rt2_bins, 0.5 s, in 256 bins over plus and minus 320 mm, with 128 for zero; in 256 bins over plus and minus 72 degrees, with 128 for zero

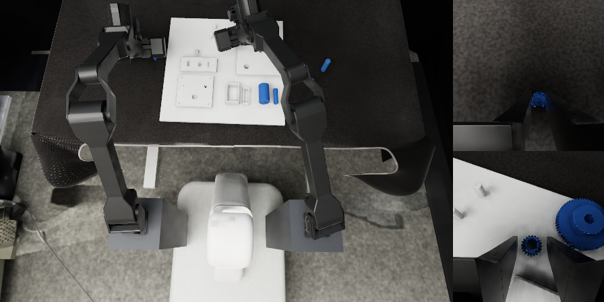R 600 -38 32, 59 21 -78, 33 -94 0, 29. L 553 287 14, 55 3 -84, 6 -100 0, 11. Camera -46 -7 838, 29 1 -96, 1 -100 0

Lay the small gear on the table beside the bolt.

0 128 128 129 128 128 128 231 128 128 128 128 128 128 237
